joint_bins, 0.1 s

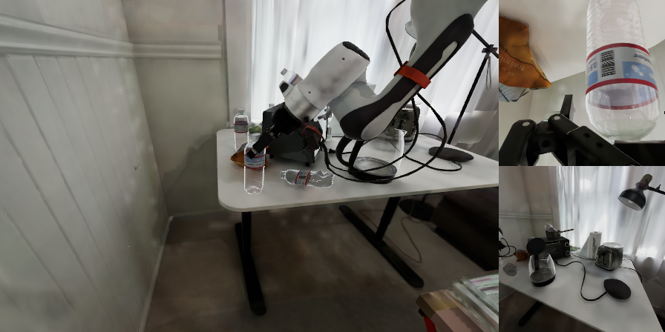R joints 37 31 4 -114 -57 188 43, 462 564 141, 36 54 -76, -84 55 0, 87. Camera -88 684 381, 87 -16 -46, -18 -98 0

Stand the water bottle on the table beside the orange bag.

120 120 136 121 127 126 126 254
